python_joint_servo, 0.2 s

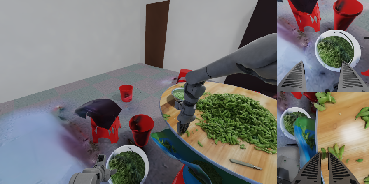R joints 58 -21 -152 -65 132 -53 4, 554 -259 17, 1 0 -100, 36 -93 0, 24. L joints 67 1 0 -103 1 55 1, 435 249 -223, 50 4 -87, 0 -100 -4, 118. Base. Camera 44 25 624, 87 0 -50, 0 -100 -1
right.servo_j([1.013, -0.360, -2.657, -1.130, 2.311, -0.924, 0.074])
right.gripper.move(0.024)
left.servo_j([1.178, 0.019, -0.002, -1.797, 0.015, 0.967, 0.011])
left.gripper.move(0.118)
base.move(0.000, 0.000, 0.000)

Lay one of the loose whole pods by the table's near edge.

right.servo_j([1.015, -0.360, -2.657, -1.130, 2.311, -0.928, 0.074])
right.gripper.move(0.025)
